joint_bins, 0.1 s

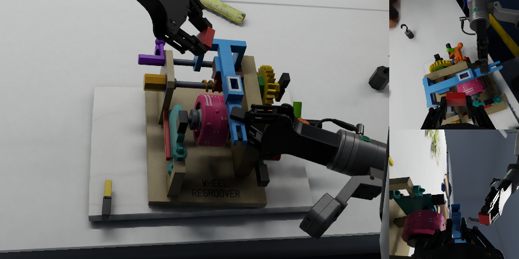R joints 55 58 -95 -102 -31 -14 -28, 407 -17 179, 39 92 -2, 7 -1 100, 12. L joints -98 33 105 -66 -58 0 -72, 488 37 251, -15 -73 -66, -95 30 -12, 30. Camera 2 203 750, 55 -23 -81, -12 -97 19

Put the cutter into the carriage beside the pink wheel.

128 128 128 128 128 128 128 0 136 137 127 112 109 132 147 0
